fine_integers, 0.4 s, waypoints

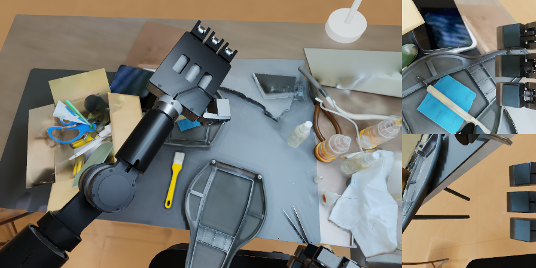R 327 -143 -8, 54 83 -13, 30 -5 95, 57, tips -109 -60 135, -119 -124 137, -93 -142 136, -70 -162 129. L 646 101 102, 4 33 -94, 97 20 11, 37, tips -113 67 130, -106 109 132, -82 128 130, -58 146 122. Camera 387 39 613, 31 10 -95, 8 -99 -8
32723,-14325,-847,9347,20204,19352,5685,-10949,-5992,13489,-11864,-12422,13657,-9330,-14230,13632,-6997,-16173,12892,64623,10128,10201,-18295,-22887,-4257,3705,-11308,6676,12964,-10552,10903,13161,-8183,12801,12983,-5804,14556,12242

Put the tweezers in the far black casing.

32550,-15688,-847,9254,20597,19907,3098,-10936,-6651,13015,-10216,-10361,12953,-7728,-12068,12887,-5509,-14019,12220,64640,10132,10222,-18289,-22902,-4235,3629,-11344,6687,12950,-10545,10894,13158,-8161,12771,12974,-5793,14539,12237
